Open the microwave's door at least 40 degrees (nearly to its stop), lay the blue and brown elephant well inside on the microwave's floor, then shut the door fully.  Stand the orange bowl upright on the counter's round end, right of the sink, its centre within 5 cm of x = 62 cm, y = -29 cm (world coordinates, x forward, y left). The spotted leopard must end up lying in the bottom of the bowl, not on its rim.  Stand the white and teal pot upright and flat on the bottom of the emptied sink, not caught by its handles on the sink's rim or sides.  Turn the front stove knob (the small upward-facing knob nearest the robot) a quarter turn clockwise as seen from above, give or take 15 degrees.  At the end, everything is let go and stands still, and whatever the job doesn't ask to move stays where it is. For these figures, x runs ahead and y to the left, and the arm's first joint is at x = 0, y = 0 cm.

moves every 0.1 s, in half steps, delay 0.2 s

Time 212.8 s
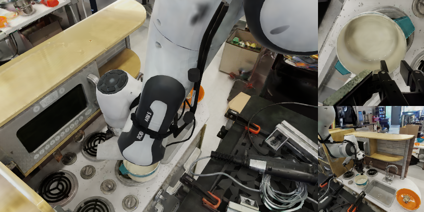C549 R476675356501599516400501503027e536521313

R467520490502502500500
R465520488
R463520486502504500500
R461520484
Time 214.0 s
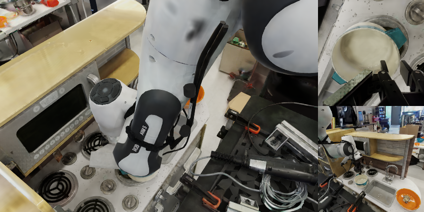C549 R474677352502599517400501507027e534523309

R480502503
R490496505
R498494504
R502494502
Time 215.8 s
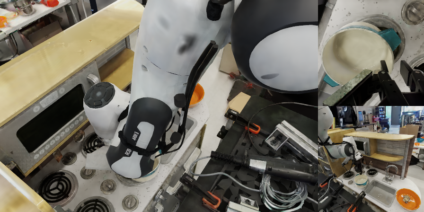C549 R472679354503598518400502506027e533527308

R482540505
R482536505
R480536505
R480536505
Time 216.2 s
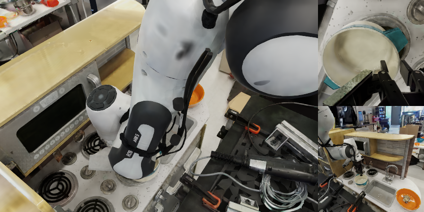C549 R473682355504598518400503506027e532529309

R480532505
R480528505500500506500
R480524503500500506500
R480522503500500506500
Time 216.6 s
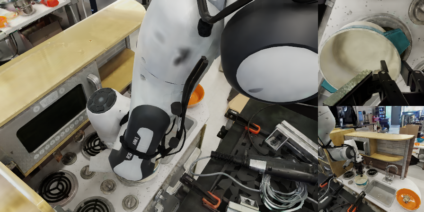C549 R473685355504598518400503506027e532531309

R480520503500500506500
R480520503500500506474
R484518503500500506474
R490514501500500504476
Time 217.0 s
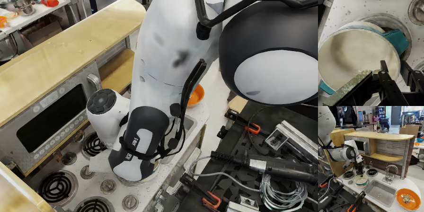C549 R471686355503598518400502506024e532532310

R494508502500500502487
R496504500500500502495
R498504500500500500495
R498504498500500500495
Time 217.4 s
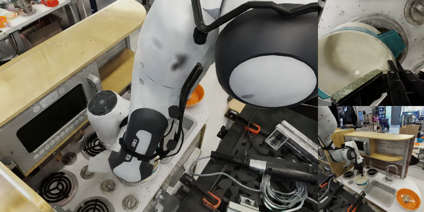C549 R470687356502598517400500506005e531534310

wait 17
R502488496
R504472496
R511458491
R517444487
R519446487
R525450487
R527454490
R527460490
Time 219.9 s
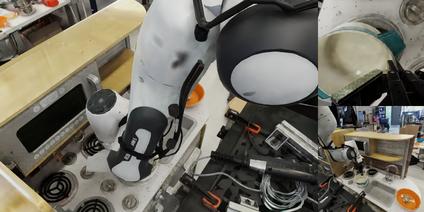C549 R469685355500598517400499506005e532533310

R525462489
R525464491
R523466491
R520472495
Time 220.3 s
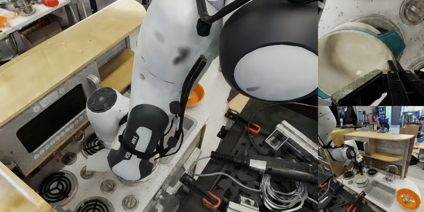C549 R469683355500599517400499506005e532530310

R520484497
R518494503
R512502505
R504506506
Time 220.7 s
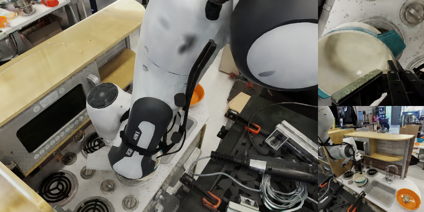C549 R472679353501599517400500506005e533526309

R498506504
R496506504
R494506502
R494506502
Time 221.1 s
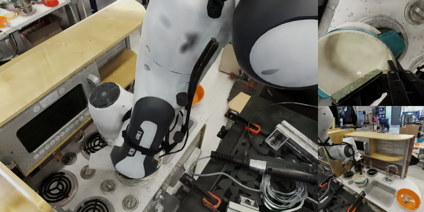C549 R473679354501598517400500506005e533526309

R494506504
R496506504
R496506504
R496506504
R496506504
R496504502
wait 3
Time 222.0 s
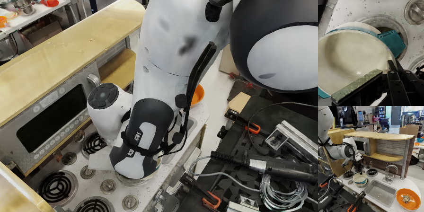C549 R472680354502598518400501506005e533527309

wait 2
R511500519500496500495
R520500537500490500495
R530502562498484500495
R539504581498480500495
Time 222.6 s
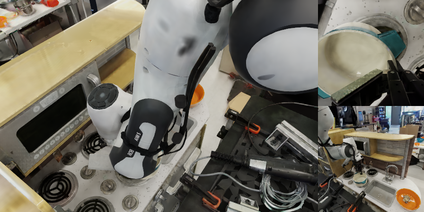C549 R472680355502598518400501504005e533527310

R537504576496482500495
R534506574496480502495
R530506568496478504495
R521508557496478506495
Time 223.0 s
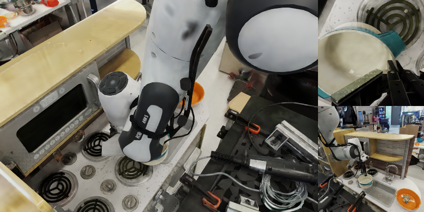C549 R480680369504598519400505496005e535527317

R522508561496478506495
R522508565496478506495
R518508561496480506495
R518520565496480506495
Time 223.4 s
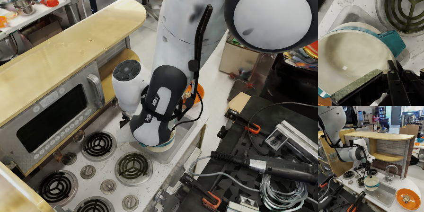C549 R486681379503598518401506486005e539528325

R518534565496478506495
R509534547498482506495
R498554528498488508495
R489572511498492508495
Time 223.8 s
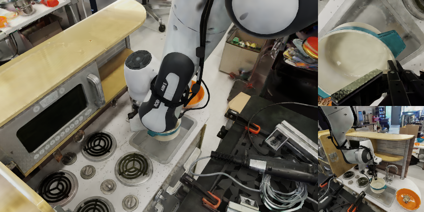C549 R491683390503598518403507476005e542531332

R482584499498494508495
R478588497498496508495
R478568499498496508495
R480558501499498510495
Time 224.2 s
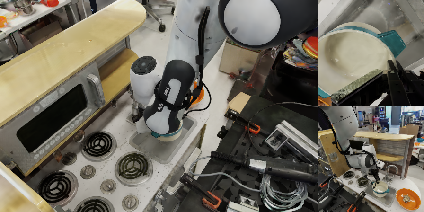C549 R493693391503598517404508474005e542538336

R480548503499498510495
R482542503499500510495
R484532503498500508495
R484528503498500508495
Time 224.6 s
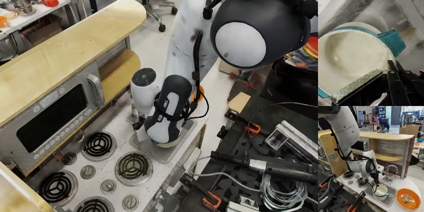C549 R492701391503598517404508473005e541546337

R484524501498502508495
R486524499498502508495
R486524497498502508495
R488520497498502508495
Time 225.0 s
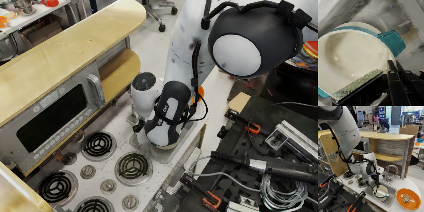C549 R492704392503598518404507472005e540550337

R488518497498502508495
R486518497498502508495
R486514497498502508495
R488512497498502508495
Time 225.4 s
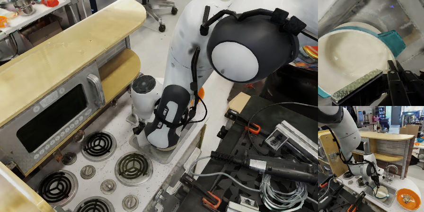C549 R491707392503598518404508472005e540552337

R488508497498502508521
R488506497498502508521
R488504497498502508521
R490504497498502508510
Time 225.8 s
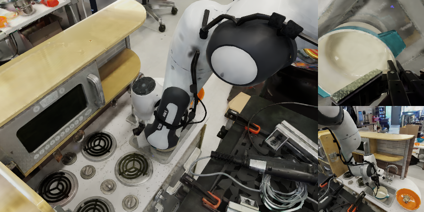C549 R491708392502598518404508472016e540553337

R492504496498502508500
R496504496498502506500
R498502498
hold
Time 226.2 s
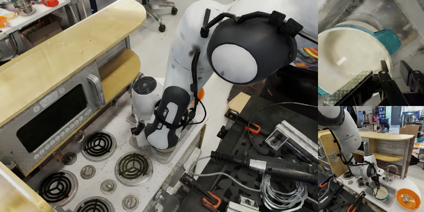C549 R490708392500599517404504473026e541554338

hold
hold
hold
hold
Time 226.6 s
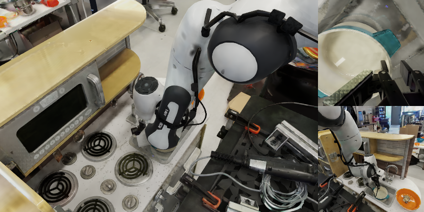C549 R490708392499599517404504473026e541554339

hold
hold
hold
hold
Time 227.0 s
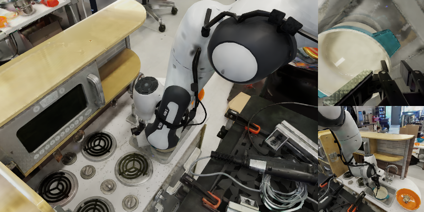C549 R490708392499599517404503473026e541553338

R500478494
R500456492
R502420472498494498500
R507386452498490496500
R511392425494478494500
R516406403493468492500
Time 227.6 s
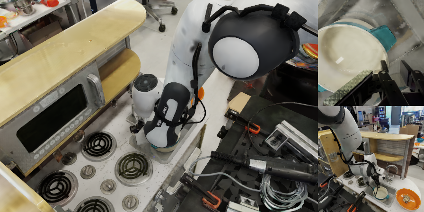C549 R488703391497599517404502471026e541549338

R522432403493466492500
R528450400493464490500
R528458402493460490500
R525464415494464492500
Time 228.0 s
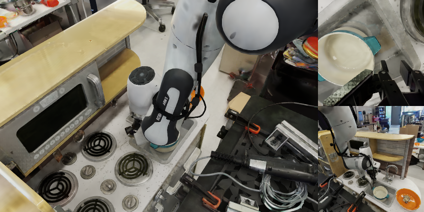C549 R486693379497599513410503457026e541537335

R519464413494462492500
R515464411494460492500
R513468423496464494500
R511470419494462492505
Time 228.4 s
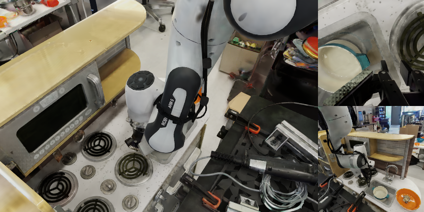C549 R487690366498600508420504440026e541531333

R507472414494458492505
R511476427496464492500
R507480424497462490506
R503484422497460488506
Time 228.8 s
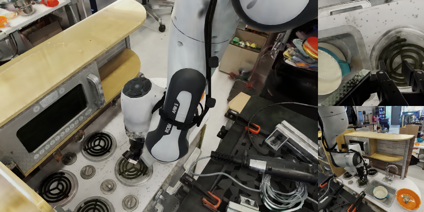C549 R485688354498600504433501426031e541528331

R504484432497466488505
R496490430497464488508
R492494429497460488508
R492498441499464490506
